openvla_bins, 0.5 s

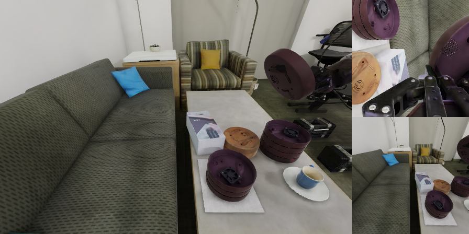R 397 -73 471, -86 46 22, -50 -77 -39, 4. Camera 547, -3 -83 -55

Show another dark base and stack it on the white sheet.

136 157 154 142 172 71 1
